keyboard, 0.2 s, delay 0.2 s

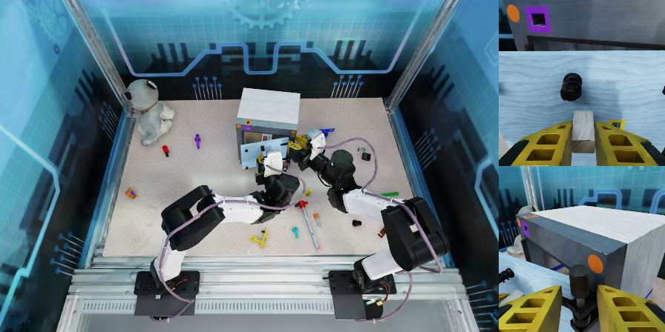R 132 760 542, -64 2 77, 77 1 64, 24. L 42 813 518, -20 10 97, 98 1 20, 15. Camera 984, -1 86 51, 100 1 0

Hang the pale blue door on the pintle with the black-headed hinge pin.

R> x1 L> x15
